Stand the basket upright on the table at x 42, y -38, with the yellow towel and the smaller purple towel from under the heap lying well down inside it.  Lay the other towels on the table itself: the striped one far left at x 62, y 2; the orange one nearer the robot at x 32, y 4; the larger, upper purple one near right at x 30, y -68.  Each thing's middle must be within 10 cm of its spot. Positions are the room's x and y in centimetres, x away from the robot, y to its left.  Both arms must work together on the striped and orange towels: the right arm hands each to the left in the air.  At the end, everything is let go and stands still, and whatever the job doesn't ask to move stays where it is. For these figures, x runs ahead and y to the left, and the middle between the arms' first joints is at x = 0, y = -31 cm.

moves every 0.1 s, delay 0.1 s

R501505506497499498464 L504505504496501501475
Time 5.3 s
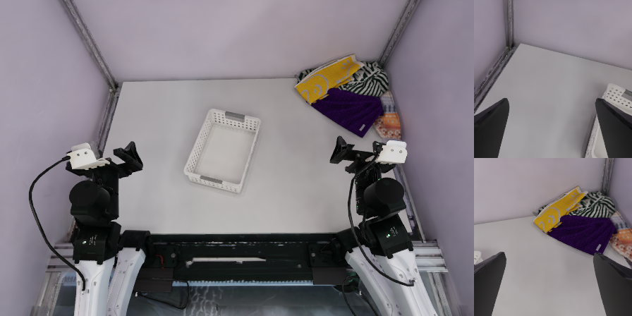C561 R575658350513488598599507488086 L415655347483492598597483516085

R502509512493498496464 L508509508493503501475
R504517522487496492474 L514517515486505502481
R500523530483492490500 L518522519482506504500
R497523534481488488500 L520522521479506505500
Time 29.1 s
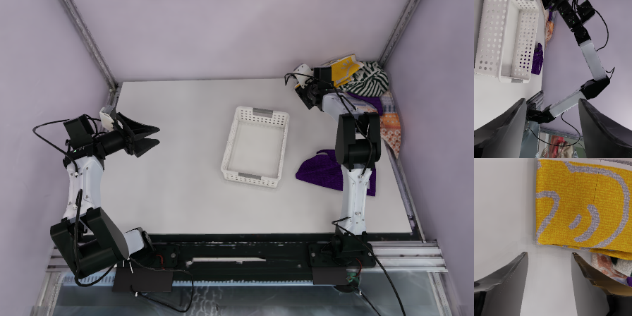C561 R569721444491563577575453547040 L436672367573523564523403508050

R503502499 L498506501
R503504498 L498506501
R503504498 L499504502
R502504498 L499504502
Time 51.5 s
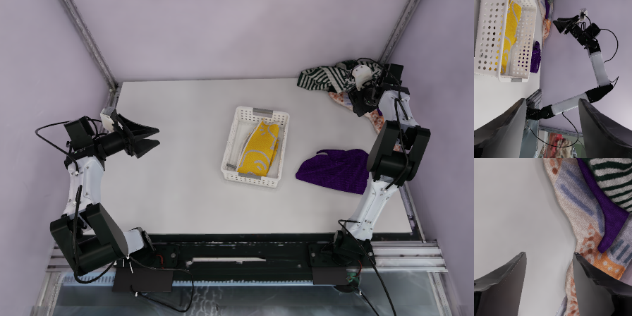C561 R611710423491573568584469544043 L436673367575520563521402507050

R538508520505513494500
R534506519505512494500
R535503522506512494500
R535504521505511494500
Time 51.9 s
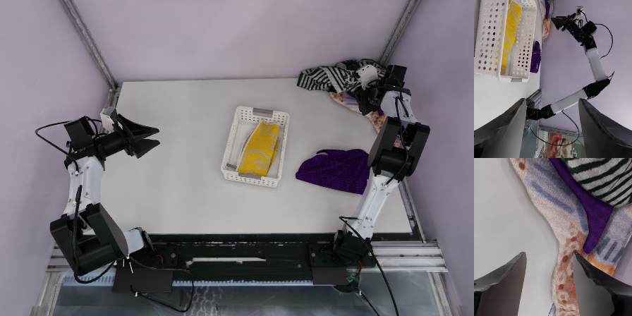C561 R619715427498572570587466537043 L436673367575520563521402507050

R532502517504510494500
R528500514504509495500
R524498513504508495500
R521497512504507495500
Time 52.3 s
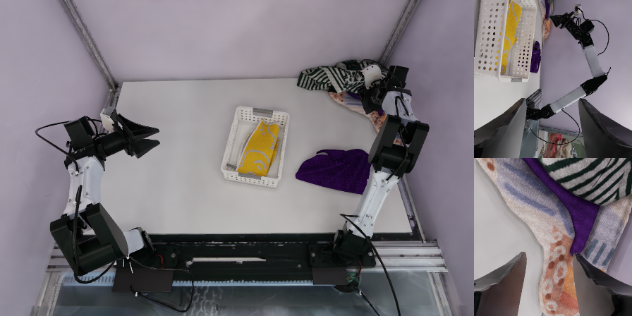C561 R624717430503571570588464532043 L436673367575520563521402507050

R521497512503507495500
R521498511503507496500
R521498511503507496500
R520499509503507496500
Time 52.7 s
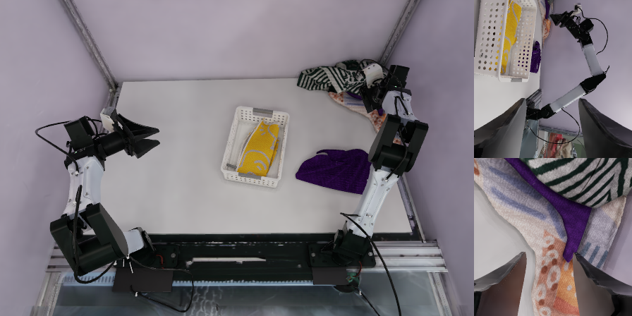C561 R627718432506570571588463529043 L436673367575520563521402507050

R518498507503506496500
R515496507503506496500
R513495507503505497500
R513495506503505497500
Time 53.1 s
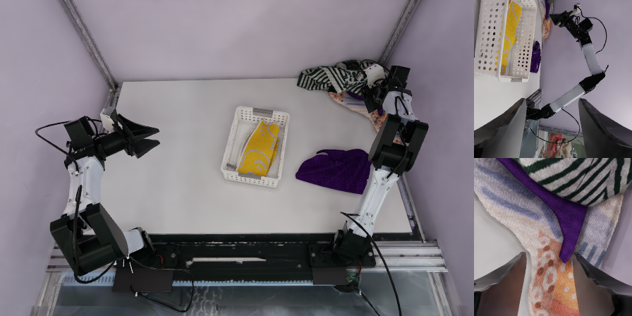C561 R628719432507570571588462528043 L436673367575520563521402507050

R512495506502504497500
R512495506502504497500
R511496505502504497500
R507498502501503498500
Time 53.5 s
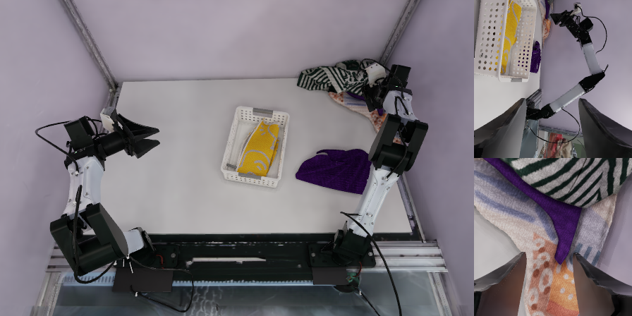C561 R630718433510569572588460525043 L436673367575520563521402507050

R504499501
hold
hold
hold
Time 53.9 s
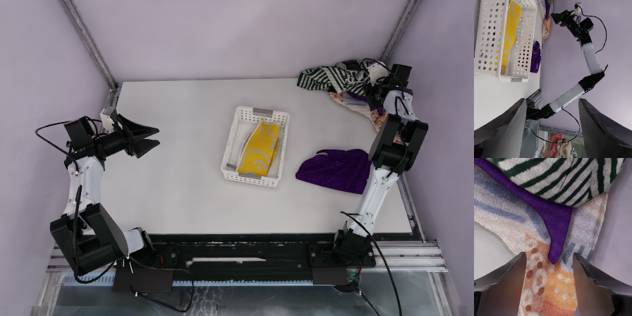C561 R631718434513568572588459523043 L436673367575520563521402507050

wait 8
R499501499
R499501499
hold
R499501499
hold
R503508506500501500491
R506515513500503500491
R509523518500504500493
R510527517499505500500
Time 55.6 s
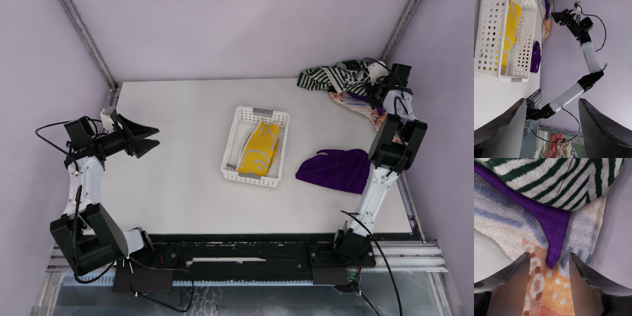C561 R633720437513568572588459522035 L436673367575520563521402507050

R510523513499506500500
R510515511500506499500
R508507508501505499500
R507505505501504499500
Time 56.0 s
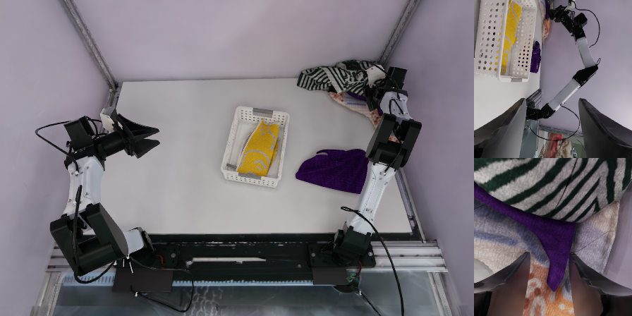C561 R635727440515569571590460520035 L436673367575520563521402507050

R505506502501503499500
R504508502501503499500
R503509502
R503511503
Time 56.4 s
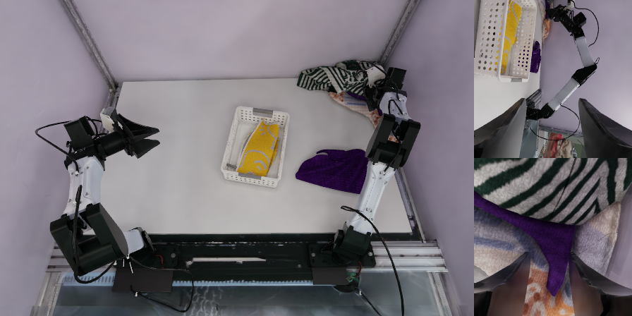C561 R636729441516569571590461519035 L436673367575520563521402507050

R503514502
R503514500
R503512499
R503511498
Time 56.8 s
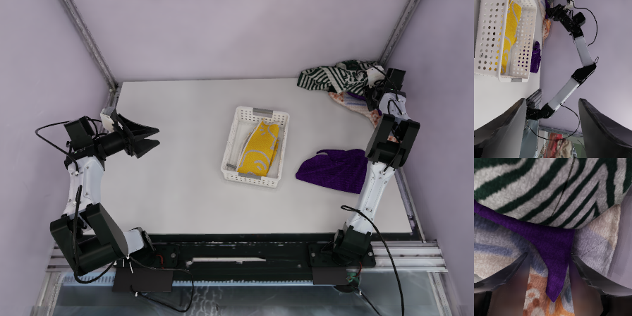C561 R636729442516568572590460518035 L436673367575520563521402507050

R502511498
R502512498
R502511498
R502511498
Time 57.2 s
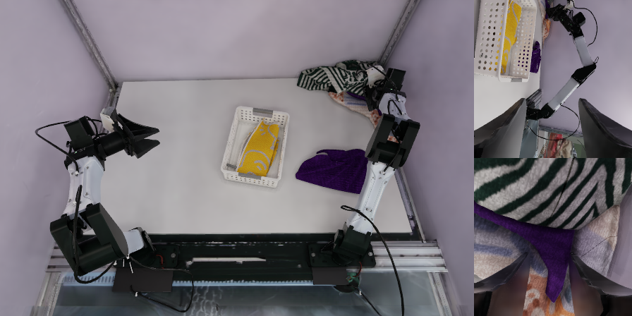C561 R636729442516568572590460518035 L436673367575520563521402507050

R501511497
R500511496
R499511495
R499511495497500500500
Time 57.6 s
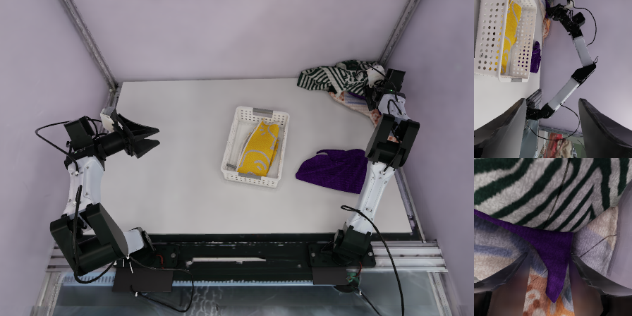C561 R637729443517566573590458516035 L436673367575520563521402507050

R499511494496500501465
R498511494496500501465
R499509494496500501477
R498511492495500501490
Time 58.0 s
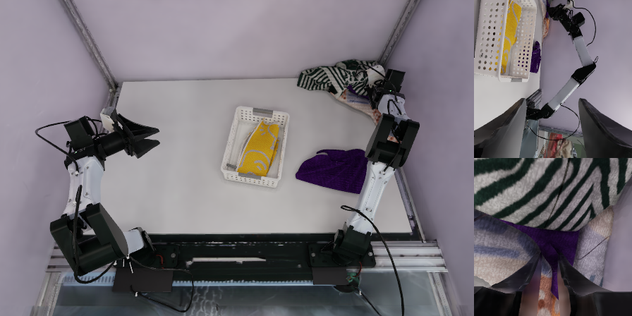C561 R637730443518565574589458515011 L436673367575520563521402507050

R498508493496500501490
R498507493496500501490
R498507494496500501490
R498507494496500501490
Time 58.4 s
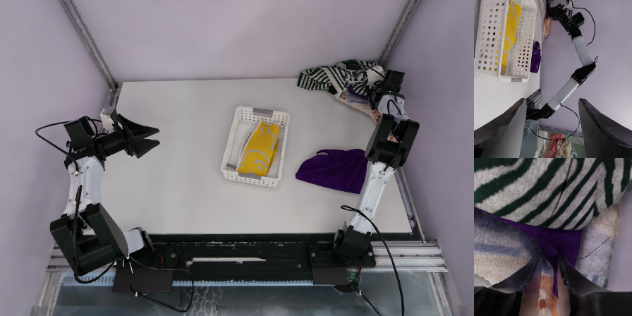C561 R637730443518565574590458516011 L436673367575520563521402507050

R498506494496500501490
R499506494496500501490
R499495495
R498486495
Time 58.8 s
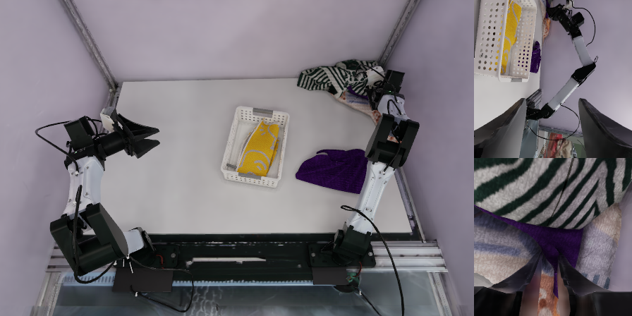C561 R637731443518566573590458516011 L436673367575520563521402507050

R497470495
R497454496
R498445498
R499438503504499498490
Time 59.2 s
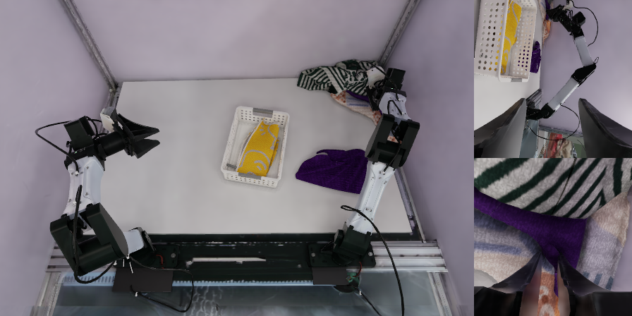C561 R636730439517572567591462518011 L436673367575520563521402507050

R500441509508499497490
R501446512510498497490
R501447515511498496490
R502445518513498496490
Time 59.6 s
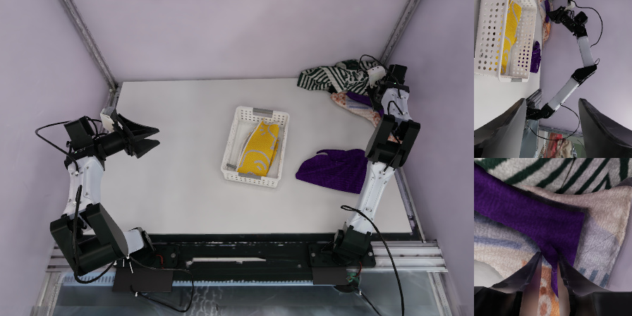C561 R635728436515577562592465520011 L436673367575520563521402507050

R503445520514498495490
R503447520514498495490
R503450519514498495490
R502456516512499496490
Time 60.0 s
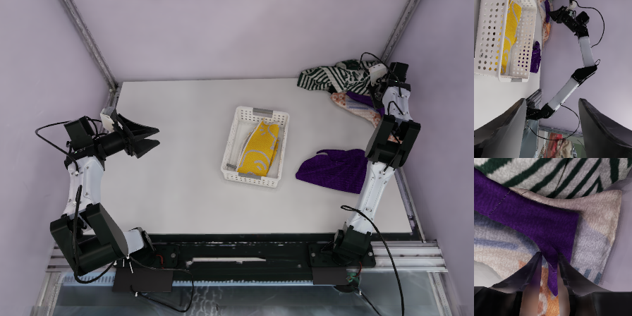C561 R636724437517575564591464519011 L436673367575520563521402507050

R501463513510499497490
R500473511508499498490
R499487507505499499490
R498501503
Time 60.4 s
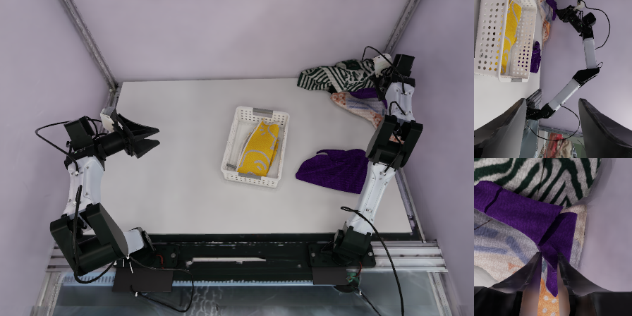C561 R637713441519568571590458515011 L436673367575520563521402507050

R497509500
R497512499498499501490
R497512498497499501490
R497512498497499501490
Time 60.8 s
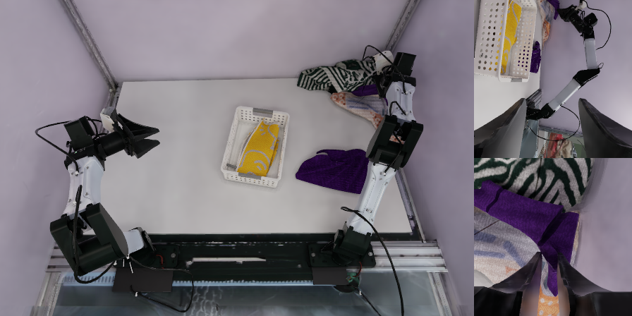C561 R637712441519566572589458515011 L436673367575520563521402507050

R497512497497500501490
R498512497497500501490
R499511497
R500507498
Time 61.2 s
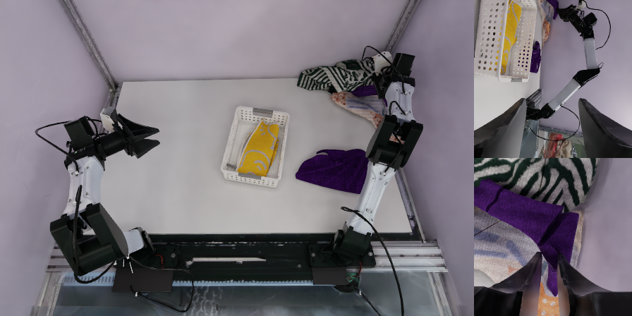C561 R636713441518567572590459516011 L436673367575520563521402507050

R500506499
R501506499
R501506499
R500506499
R500506499
R497495495
R493485491
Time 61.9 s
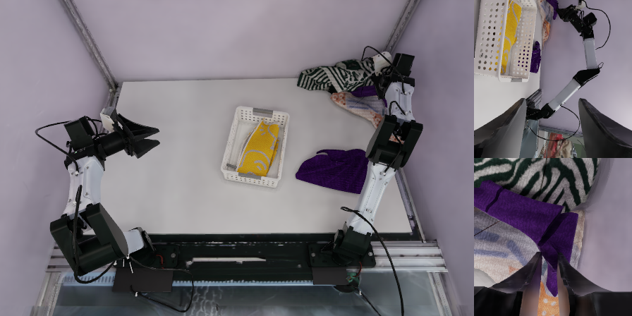C561 R636714441518568571590459516011 L436673367575520563521402507050

R485467484500501500490
R479448478
R469428473503503499490
R477427481507503498490
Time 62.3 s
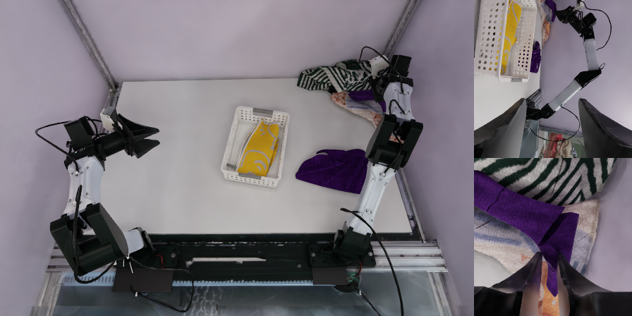C561 R632713437516572568590461519011 L436673367575520563521402507050

R472428479507504498490
R470449477505505499490
R465468474502506500490
R460475473502506500490
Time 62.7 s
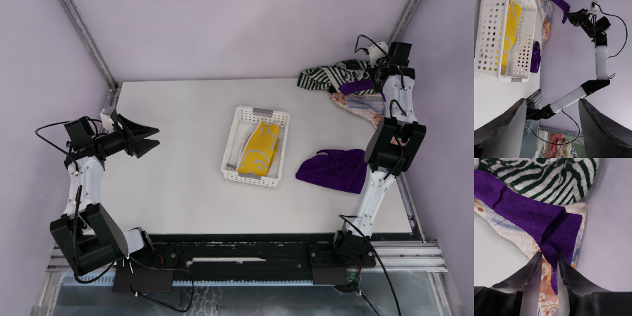C561 R622696432517568571589458518011 L436673367575520563521402507050

R473477482503505500490
R474475485506506499490
R475475486507507499490
R469480481507507499490
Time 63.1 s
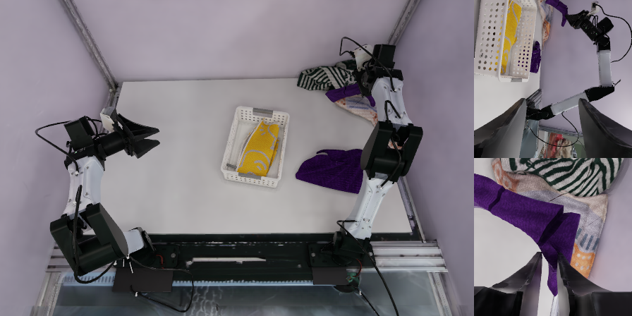C561 R610695426517570569589460519011 L436673367575520563521402507050

R474477488508506499490
R473475490509506499490
R474474490510507499490
R469478486509508499490
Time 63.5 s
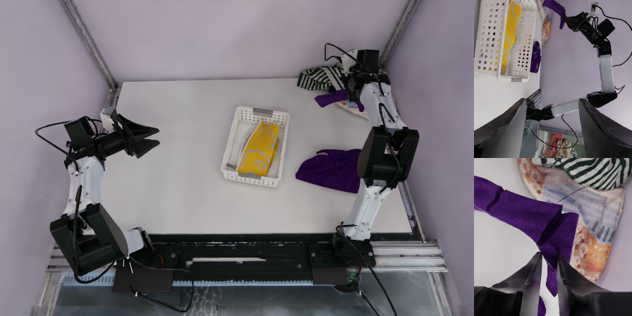C561 R599695421518571569589459519011 L436673367575520563521402507050

R475478489508506499490
R474477490509506500490
R475478489509508500490
R470481484508508500490
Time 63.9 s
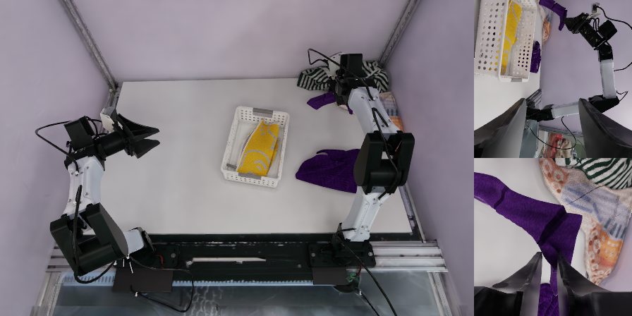C561 R587695417519570569589458517011 L436673367575520563521402507050

R476480488508507500490
R475480488508507500490
R477481486508508500490
R472483483508509499490
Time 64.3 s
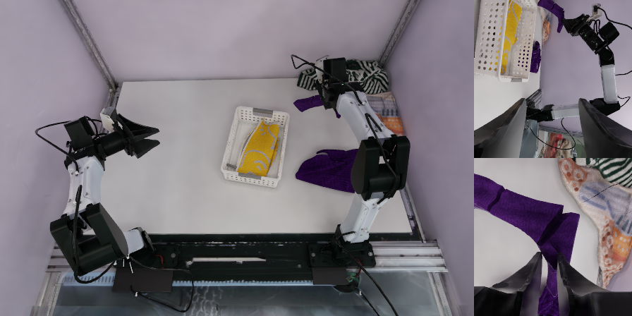C561 R577694413520569570589457516011 L436673367575520563521402507050

R476484486507507500490
R475483487507508500490
R478484485507509500490
R473486481506509500490
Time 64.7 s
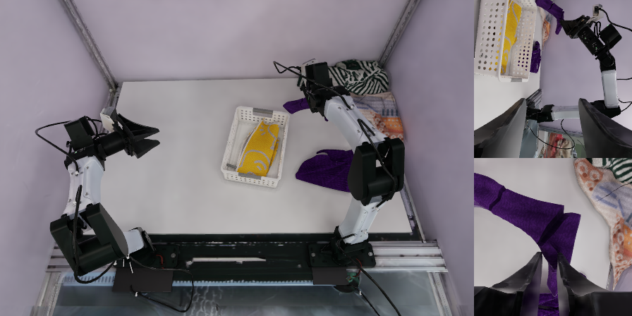C561 R566693411520567571589457515011 L436673367575520563521402507050

R478486483505508500490
R478487482505508500490
R480487481505509500491
R474487480505509500490
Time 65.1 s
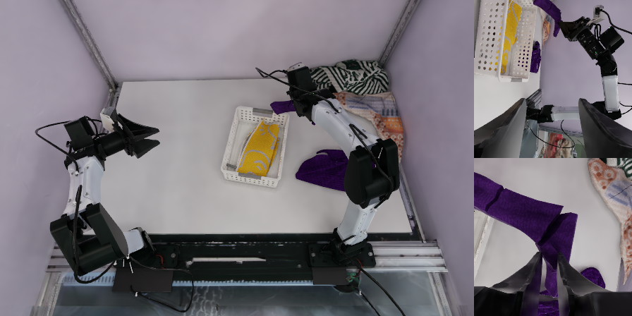C561 R554693406522566572589456513011 L436673367575520563521402507050

R479487483505508500490
R479486484505508500490
R479485486506509500491
R472485485506509500491
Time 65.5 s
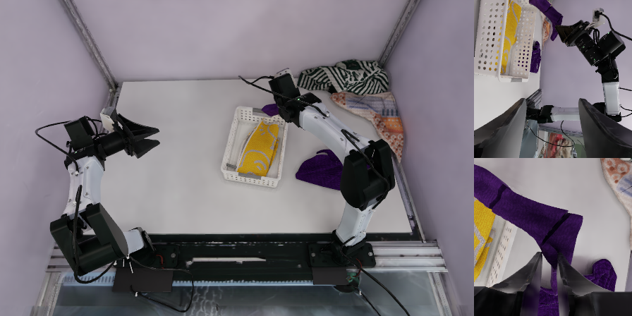C561 R544693401523565572589455512011 L436673367575520563521402507050

R476486489506508500491
R476492489504508500491
R478497489503509499491
R473496487503510498491
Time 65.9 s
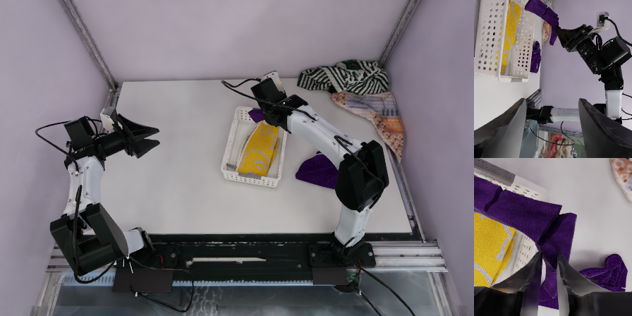C561 R534691397522564574589457511011 L436673367575520563521402507050

R479495490504508498491
R481501488504509498491
R485507486503511498491
R484509488504512498491
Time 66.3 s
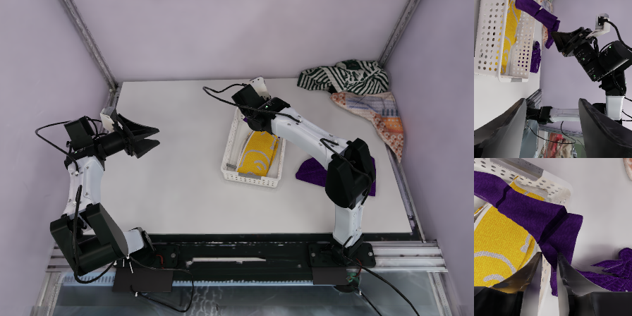C561 R523693392524564573590457509010 L436673367575520563521402507050

R484519486502516499491
R490526486500520500491
R499522490500521500491
R505527490500522500491
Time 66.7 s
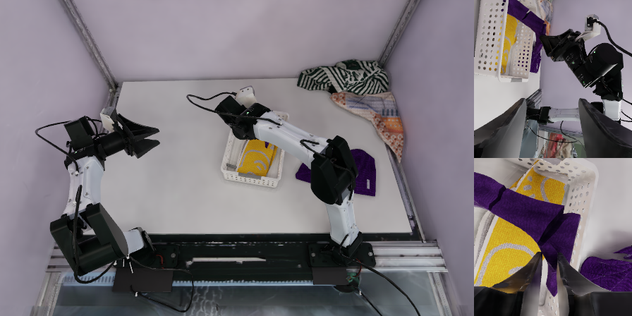C561 R515701388529567569591458503010 L436673367575520563521402507050

R508529488500522500491
R509523490501519500491
R507524492501517499491
R507521493501516499491
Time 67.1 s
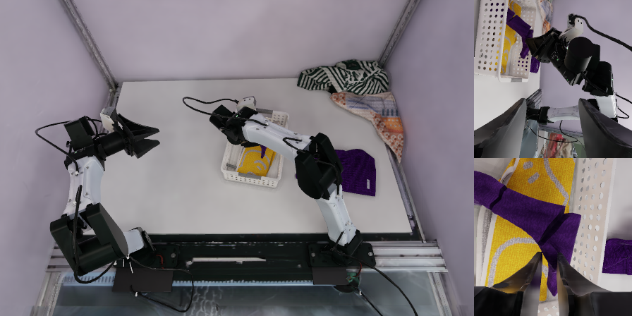C561 R514712385539571559591460489010 L436673367575520563521402507050

R505518494501514500491
R505517494501513499491
R506510495501510499491
R505508495500508499491
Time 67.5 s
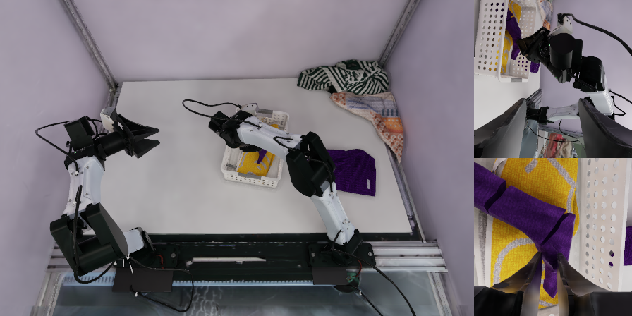C561 R514718384543572555590461480010 L436673367575520563521402507050

R505507495500507498491
R505507495499506498491
R506509495499506497491
R506509494498506497491
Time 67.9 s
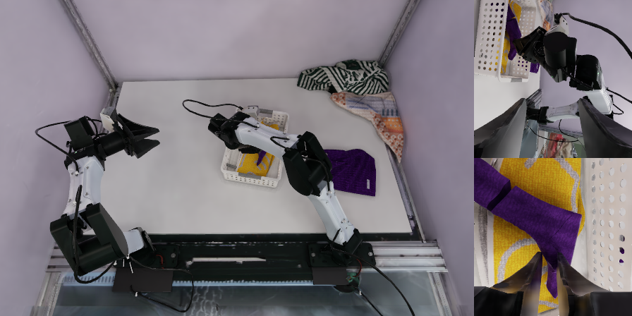C561 R513722383545572553590463475010 L436673367575520563521402507050

R506508494498506497491
R506507494498505497491
R507504494499504497491
R508501494499503496491
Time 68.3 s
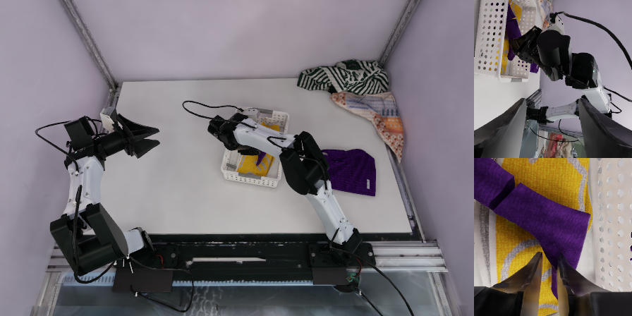C561 R513724383545573551589464472010 L436673367575520563521402507050

R508500495499503496491
R508500495499503496491
R508500495499502495491
R508500495498502495491
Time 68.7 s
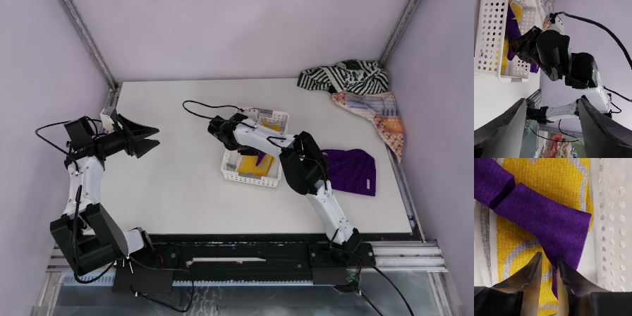C561 R513724383546573551589464471010 L436673367575520563521402507050

R508500496499501495491
R507499497499501496491
R505498499
R504498500
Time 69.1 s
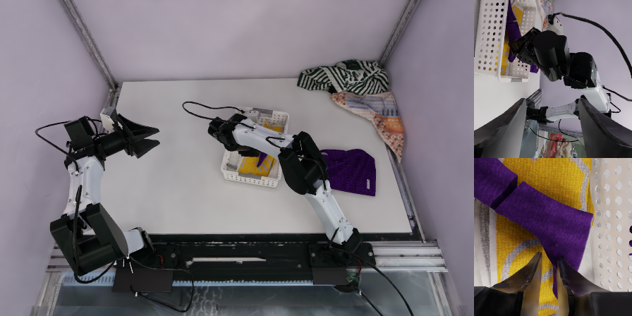C561 R514725381548573548588462471010 L436673367575520563521402507050

R502498502
R501498503
R500498503
R500499503
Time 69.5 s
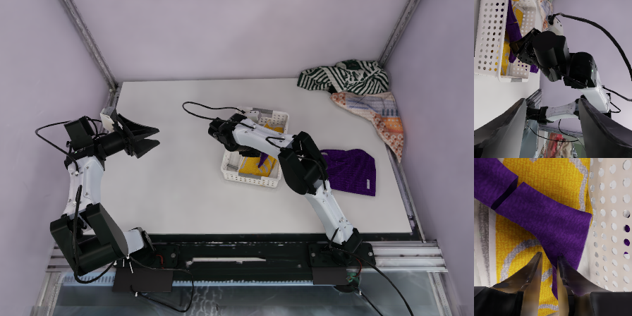C561 R515724381549573548587460471010 L436673367575520563521402507050

R500499502
hold
hold
hold
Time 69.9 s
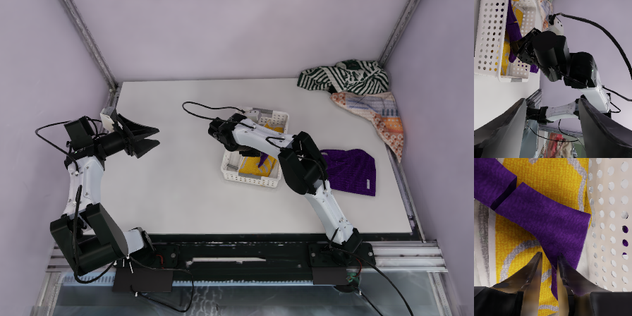C561 R515724381550572548587460471010 L436673367575520563521402507050

hold
R499500501501500501531
R499500501501500501531
R499501501501500501527
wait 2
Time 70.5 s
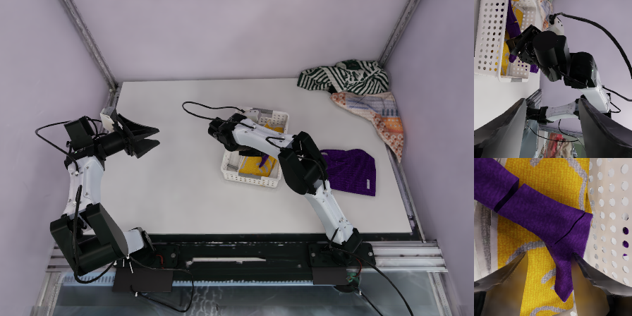C561 R515724382549572549587461470040 L436673367575520563521402507050

hold
R501501498
R501500498
hold
